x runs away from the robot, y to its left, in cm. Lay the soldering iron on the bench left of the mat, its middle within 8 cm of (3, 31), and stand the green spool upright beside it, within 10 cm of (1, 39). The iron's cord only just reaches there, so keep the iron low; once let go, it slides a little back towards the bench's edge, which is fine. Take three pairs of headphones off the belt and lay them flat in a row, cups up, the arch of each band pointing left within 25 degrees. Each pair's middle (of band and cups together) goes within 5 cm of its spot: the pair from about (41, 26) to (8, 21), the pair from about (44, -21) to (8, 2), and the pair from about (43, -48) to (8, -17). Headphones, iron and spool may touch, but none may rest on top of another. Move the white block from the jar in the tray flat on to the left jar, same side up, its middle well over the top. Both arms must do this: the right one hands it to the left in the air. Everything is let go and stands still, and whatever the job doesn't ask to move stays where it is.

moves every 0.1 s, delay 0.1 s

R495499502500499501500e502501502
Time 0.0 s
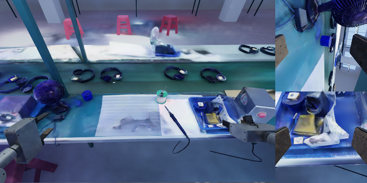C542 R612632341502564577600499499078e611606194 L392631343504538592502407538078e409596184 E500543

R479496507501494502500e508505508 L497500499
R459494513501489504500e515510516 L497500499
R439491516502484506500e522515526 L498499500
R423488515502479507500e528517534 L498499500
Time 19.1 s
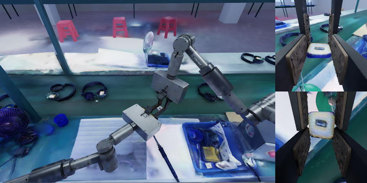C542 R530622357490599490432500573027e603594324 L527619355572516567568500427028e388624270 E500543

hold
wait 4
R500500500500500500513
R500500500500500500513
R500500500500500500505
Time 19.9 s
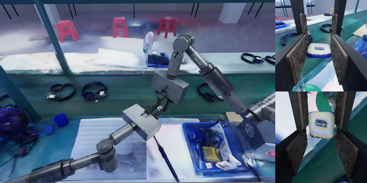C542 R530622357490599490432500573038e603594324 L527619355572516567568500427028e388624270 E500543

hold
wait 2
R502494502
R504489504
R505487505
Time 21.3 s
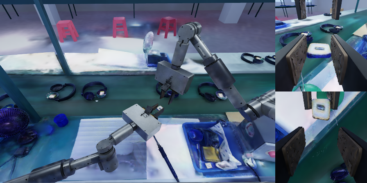C542 R533613361490599490432500574040e601590326 L527619355572516567568500427028e388624270 E500543

hold
R502501508500505501500e502500500
R512505530500517504500e510502498
R529511559500533508500e521504495
R552518583500547510500e530505492
R581526596499556511500e537505490
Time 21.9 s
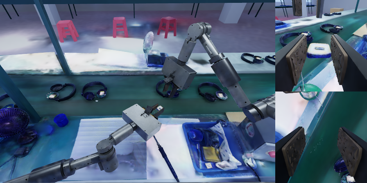C542 R541615378479598496461496592040e607591325 L527619355572516567568500427028e388624270 E500543

R611534598499562510500e542504487
R637540587499563508500e544502485
R650542567499560507500e543501483
R651542544499554505500e540499483
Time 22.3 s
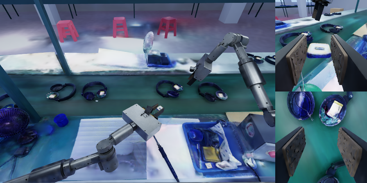C542 R589629417472594519549497587040e623592320 L527619355572516567568500427028e388624270 E500543

R636538524500546503500e534498484
R606529509500534502500e526498487
R564517501500520501500e515499492
R524507499500507500500e506500496
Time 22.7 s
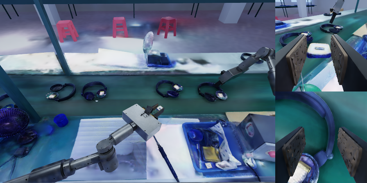C542 R642644426484593533590500543040e636591314 L527619355572516567568500427028e388624270 E500543

R504501500
hold
hold
hold
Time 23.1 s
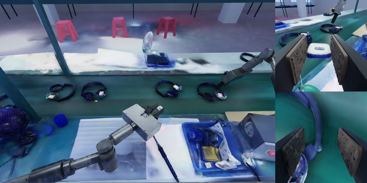C542 R644645426485593533592500540040e637591313 L527619355572516567568500427028e388624269 E500543

hold
L491504504499498500500e496500496
L465515513497490501500e488501484
L430527524494480501500e479501469
L397536527492471502500e471499454
L369538521493465503500e466494443
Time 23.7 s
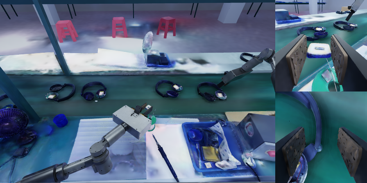C542 R644645426485593533592500540040e637591313 L507625361558520579581496442028e383624261 E500543

L350532507495461503500e464488435
L342521492499460503500e465481432
L347507476502462503500e469475433
L361495464505465504500e473471439
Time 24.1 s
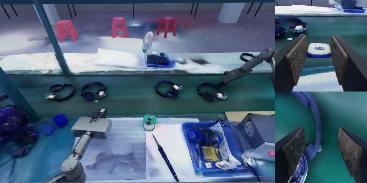C542 R644644426485593533592500540040e637591313 L445635363506524597600497495028e369618236 E500543

L386486460507472504500e479471448
L416483465506480504500e485475460
L451488477504488503500e491484476
L482495490502495501500e497494491
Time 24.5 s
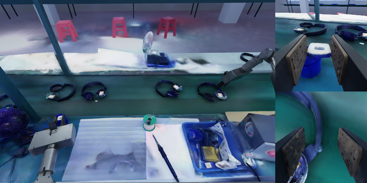C542 R644644426485593533592500540040e637591313 L402630349468516593595500532028e361608216 E500543

L496499498
hold
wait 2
L497507509
L492515519
